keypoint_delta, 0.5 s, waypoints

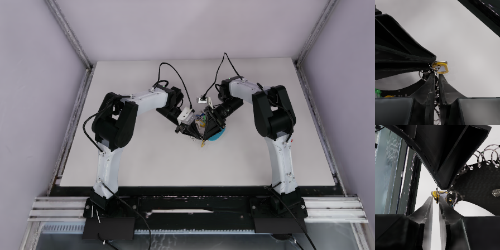R 53 763 384, -80 31 -51, -16 71 69, 3. L 21 763 381, 80 29 -52, -56 7 -83, 2. Camera 853, -3 87 49, 100 3 0

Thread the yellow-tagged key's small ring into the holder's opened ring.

R508497491484483518487478510 L494490495506498508500499501
